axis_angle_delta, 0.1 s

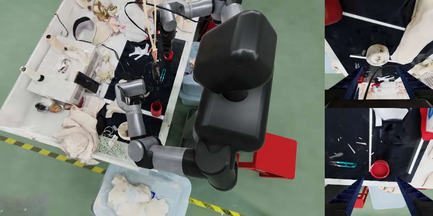R 299 -385 75, 1 0 -100, 10 -99 0, 92. L 395 -86 75, 8 -31 -95, 98 22 0, 103. Camera 171 211 962, 7 -24 -97, -96 -28 0

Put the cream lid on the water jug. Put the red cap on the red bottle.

right position: 0.1 0.0 -0.7; gripper: 9.2
left position: -0.2 -0.2 -1.0
